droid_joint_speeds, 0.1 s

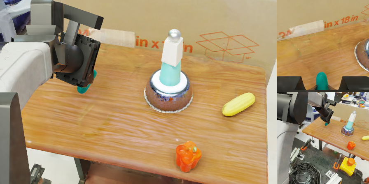R joints 15 129 104 -22 20 20, 555 109 60, 70 -15 -69, -21 -98 0, 19. Camera 80 -147 639, 62 17 -77, 27 -96 0

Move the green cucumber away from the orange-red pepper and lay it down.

[0.00, 0.05, -0.01, 0.07, 0.02, -0.06, 0.82]
